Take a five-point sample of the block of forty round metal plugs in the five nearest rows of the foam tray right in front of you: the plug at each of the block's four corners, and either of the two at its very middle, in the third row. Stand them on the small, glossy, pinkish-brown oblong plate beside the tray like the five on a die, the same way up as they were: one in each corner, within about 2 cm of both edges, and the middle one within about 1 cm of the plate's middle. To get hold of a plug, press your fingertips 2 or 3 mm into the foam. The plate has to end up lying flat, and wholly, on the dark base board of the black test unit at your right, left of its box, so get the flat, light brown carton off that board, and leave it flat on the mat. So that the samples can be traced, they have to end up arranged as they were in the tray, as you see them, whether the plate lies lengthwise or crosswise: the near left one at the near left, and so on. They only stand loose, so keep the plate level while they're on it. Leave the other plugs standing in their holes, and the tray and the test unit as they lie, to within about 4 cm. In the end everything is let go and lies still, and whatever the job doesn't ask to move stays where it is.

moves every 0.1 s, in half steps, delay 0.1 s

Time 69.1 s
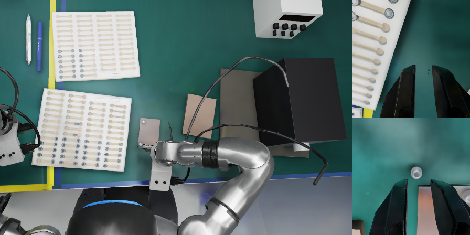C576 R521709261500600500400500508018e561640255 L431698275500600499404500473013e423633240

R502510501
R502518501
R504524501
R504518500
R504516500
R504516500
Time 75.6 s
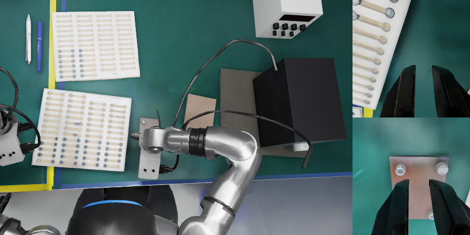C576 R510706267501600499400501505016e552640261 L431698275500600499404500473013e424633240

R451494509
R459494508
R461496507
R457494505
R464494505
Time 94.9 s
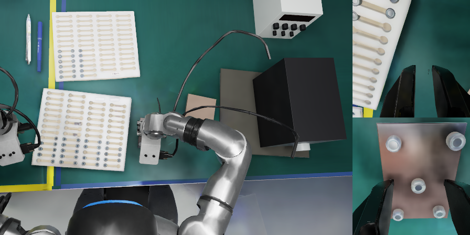C576 R514713277500600500400500507053e550643261 L431698275500600499404500473013e424633240

R499496502500500500520
R499496502500500500506
R499496502
hold
hold
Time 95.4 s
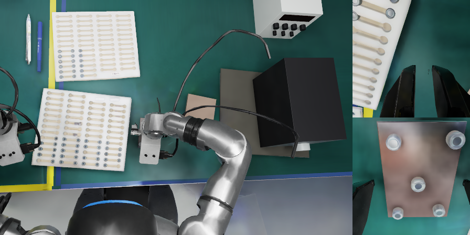C576 R514713277500600500400500507073e550643261 L431698275500600499404500473013e424633240

R500502500509500499500
R500504500520500499500
R500508500518500498500
R502512501511500500500
R502512501
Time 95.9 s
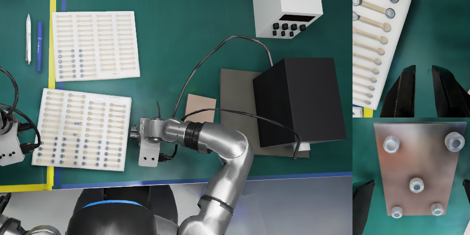C576 R514713277500600507400500508073e551644261 L431698275500600499404500473013e424633240

R501512498
R501508498
R501506498
R501506498
R502506501
R502506501
R501504498
R501504498
R501504498
R501504498501500498494
R501504498501500498494
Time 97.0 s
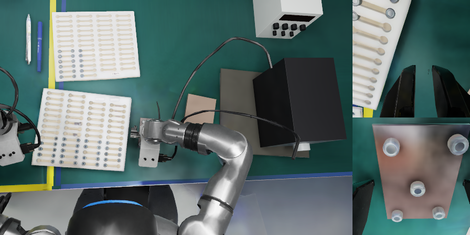C576 R514714277500600508400500507072e551644261 L431698275500600499404500473013e424633240

R501504498500500500489
R503504499498500499489
R503504497498500499489
R501504496498500499489
R501504496498500499489
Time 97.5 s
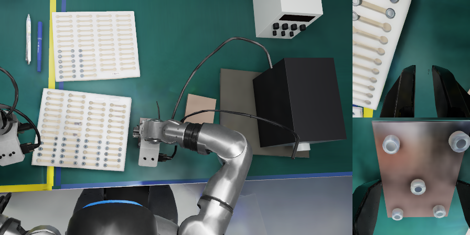C576 R514714278501600509400500507060e551644261 L431698275500600499404500473013e424633240

R500504496498500499494
R500504496498500499494
R501504496498500499494
R500504496498500499504
R500504496
R500504496
R500504496
R500504496
R500504496
R500504496
R501498498498500499490
R500492500
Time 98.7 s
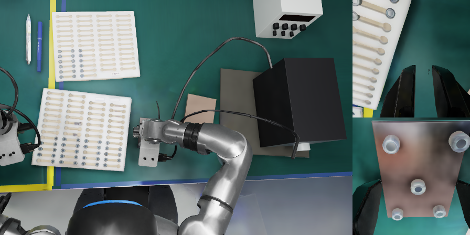C576 R514714278501600509400500507059e551644261 L431698275500600499404500473013e424633240

R500484500
R500474500
R504468501
R504466501
R512470502
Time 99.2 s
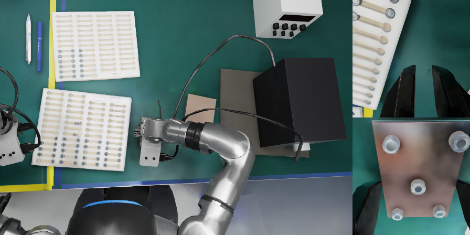C576 R516711278502600508400501508059e553642260 L431698275500600499404500473013e424633240

R519472501
R530476501
R536480501
R544486502
R551490502
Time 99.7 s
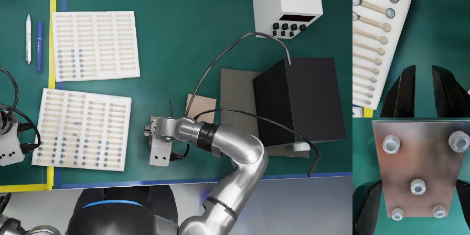C576 R522707278502600508400501509059e558638258 L431698275500600499404500473013e424633240

R558494501
R560496499
R564498501
R568498502
R570498503
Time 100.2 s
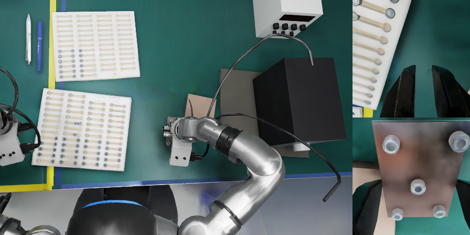C576 R536707278501600508400500508059e565635251 L431698275500600499404500473013e424633240

R568496502
R568498500
R570498501e520498471
R572498502e518500475
R570494507
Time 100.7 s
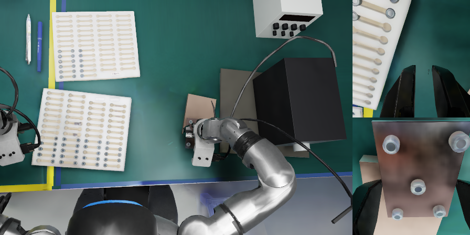C576 R550708277501600507400500508059e569633246 L431698275500600499404500473013e424633240

R569490511
R573494506
R573494504
R576496503
R574496503
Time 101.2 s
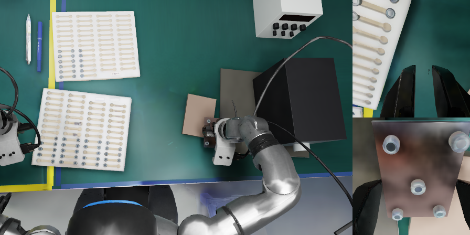C576 R563707278499600508400499507059e571633243 L431698275500600499404500473013e424633240

R568496500
R551496500
R541498499
R537500499
R535502498
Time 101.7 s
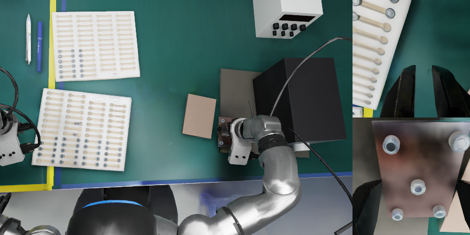C576 R574707278499600508400499507059e571633243 L431698275500600499404500473013e424633240

R526500499
R523502500
R522504500
R523504500
R522502500
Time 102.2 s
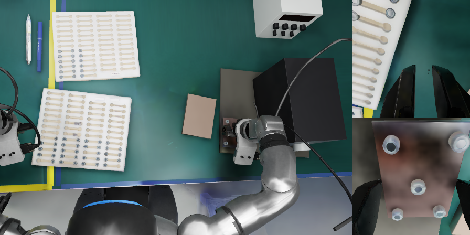C576 R577708278499600508400499507059e571634244 L431698275500600499404500473013e424633240

R519502501
R519506501
R515504501
R513500501
R511496500
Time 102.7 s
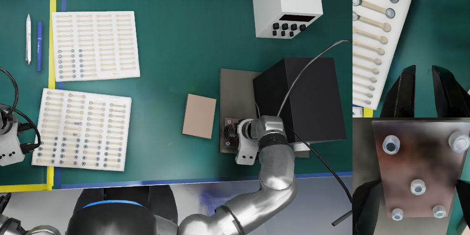C576 R579710278499600508400499506059e570635244 L431698275500600499404500473013e424633240

R511496500
R511496500
R511496500
R511496500
R506498500
R504498501
hold
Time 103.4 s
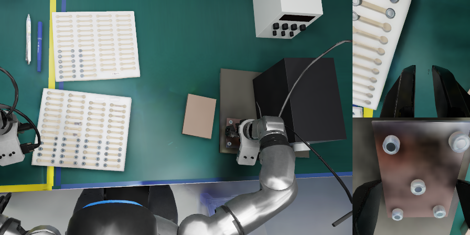C576 R580709278500600508400500507059e570635244 L431698275500600499404500473013e424633240

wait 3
R502506501
R504512501
R502512501
R499514497
R499514497
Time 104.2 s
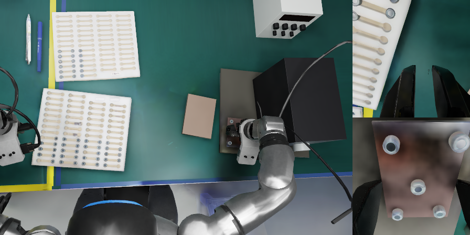C576 R581710279501600509400500508059e570636245 L431698275500600499404500473013e424633240

R499514497
R498512499
R498508499
R497508497
R497506497
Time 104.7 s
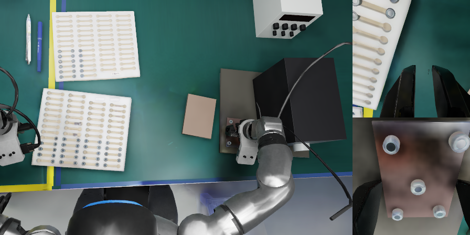C576 R581712279501600509400500508059e570637245 L431698275500600499404500473013e424633240

R497506497
R497504497
R497504497
R497504497
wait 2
R498502499499498502515
R498502499499498502515
R501502498500498500511
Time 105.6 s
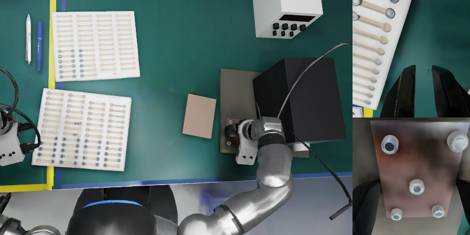C576 R580712279499600509400499507066e570637245 L431698275500600499404500473013e424633240

R503502497
R503502497
R503502497
R503502497
R503478497
R503454497
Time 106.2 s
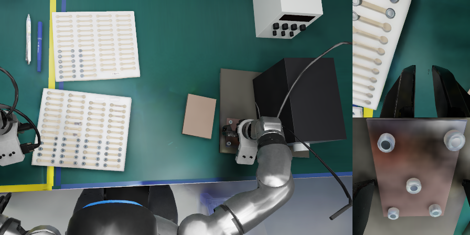C576 R580712279499600509400499507072e570637244 L431698275500600499404500473013e424633240

R493440478
R484442458
R471446446
R460448448
R469466469
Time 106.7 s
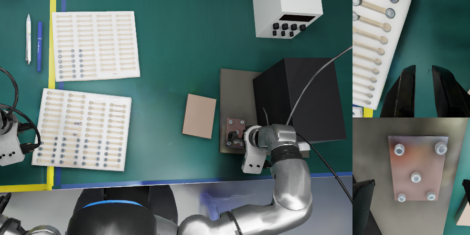C576 R579699270502600509400501508072e574628236 L431698275500600499404500473013e424633240

R477484487
R487496501
R492496503
R494496504
R494496504
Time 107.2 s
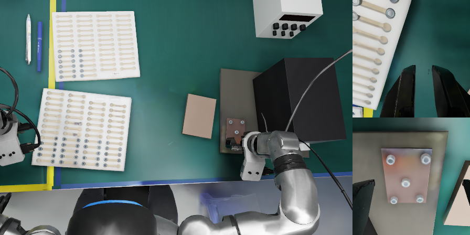C576 R577697268501600508400500506072e574626232 L431698275500600499404500473013e424633240

R496496505
R497498503
hold
hold
hold
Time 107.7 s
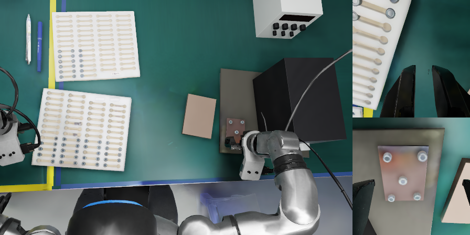C576 R576697269500600509400499507072e574626232 L431698275500600499404500473013e424633240

hold
hold
hold
hold
hold
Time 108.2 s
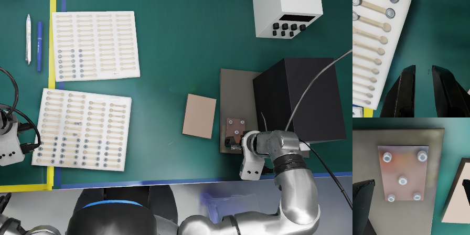C576 R576697269500600509400499507072e574626232 L431698275500600499404500473013e424633240

hold
hold
hold
hold
hold
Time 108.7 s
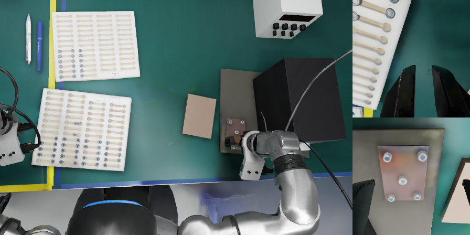C576 R576697269500600509400499507072e574626232 L431698275500600499404500473013e424633240

done
